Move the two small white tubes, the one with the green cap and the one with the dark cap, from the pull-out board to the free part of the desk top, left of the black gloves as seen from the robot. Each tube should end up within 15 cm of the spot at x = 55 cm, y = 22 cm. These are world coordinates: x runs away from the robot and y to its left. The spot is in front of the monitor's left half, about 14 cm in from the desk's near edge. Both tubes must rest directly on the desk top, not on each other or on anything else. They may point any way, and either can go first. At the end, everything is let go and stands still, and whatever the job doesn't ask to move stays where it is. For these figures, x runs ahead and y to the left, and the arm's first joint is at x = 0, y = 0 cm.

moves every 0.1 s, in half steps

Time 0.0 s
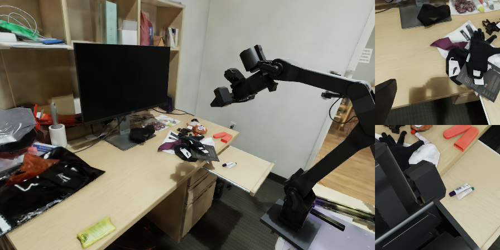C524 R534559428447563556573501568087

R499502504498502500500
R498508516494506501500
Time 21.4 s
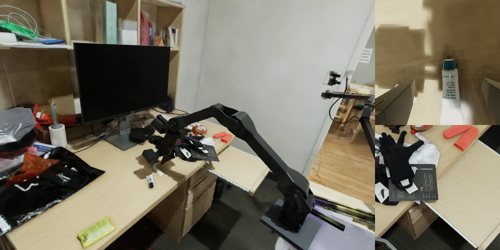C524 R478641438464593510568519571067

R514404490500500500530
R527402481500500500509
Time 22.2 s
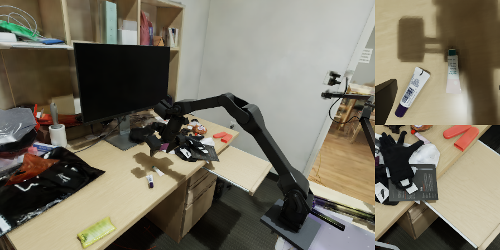C524 R481626436464593510568518571086

hold
hold
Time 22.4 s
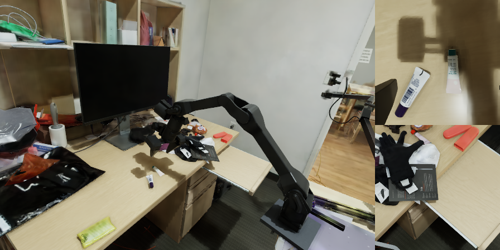C524 R481626436464593510568518571086

hold
hold
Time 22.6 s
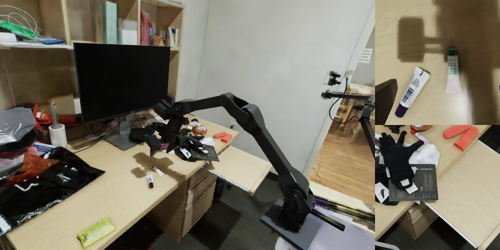C524 R481626436464593510568518571086

hold
hold
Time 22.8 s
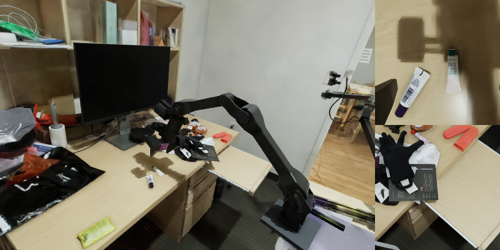C524 R481626436464593510568518571086

hold
hold
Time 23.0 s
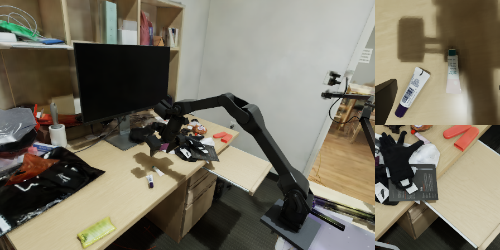C524 R481626436464593510568518571086

hold
hold
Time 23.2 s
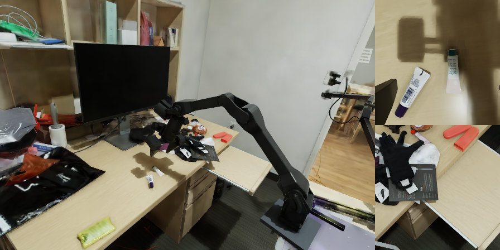C524 R481626436464593510568518571086

done
